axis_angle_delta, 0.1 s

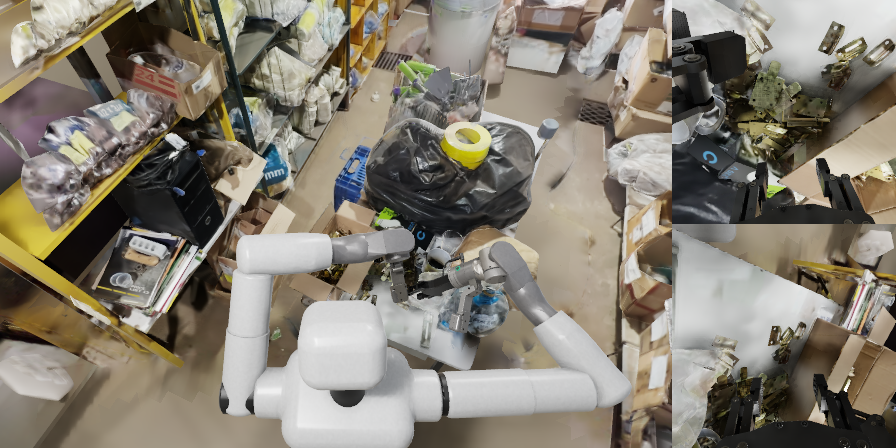R 294 -193 151, 3 64 -77, -10 77 64, 48. L 405 -124 157, 34 -5 -94, -17 98 -11, 47. Camera -159 11 1185, 56 2 -83, 1 -100 -1

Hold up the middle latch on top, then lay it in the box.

right position: 0.0 0.0 0.0
left position: -0.5 -2.7 -3.0; rotation: -0.16 0.33 -0.93 14.5; gripper: 4.8
